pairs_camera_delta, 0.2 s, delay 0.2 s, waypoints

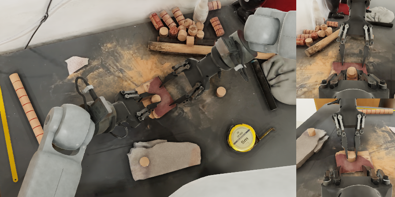R 51 -10 1097, -69 48 53, -45 -87 20, 56. L 19 2 1084, 66 -24 71, 54 81 -23, 24. Camera 1076, 0 -23 -97

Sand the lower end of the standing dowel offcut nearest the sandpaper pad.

R: position x=+2 y=+3 z=+4 rotation rx=-0.2 ry=+0.7 rz=+0.0 grip=+1 | L: position x=-1 y=-2 z=+2 rotation rx=+4.8 ry=-2.7 rz=+1.4 grip=-13
